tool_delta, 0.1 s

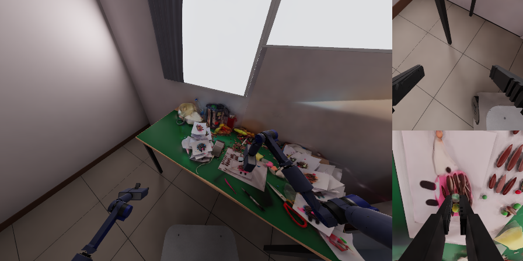R 319 709 381, 0 100 0, 29 0 96, 9. L -430 884 298, 1 83 56, 100 0 -1, 82. Base. Camera 746, -2 69 72, 100 2 0

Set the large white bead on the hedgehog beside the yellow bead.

R500500502500500500496 L500500500500500500500 B500500500
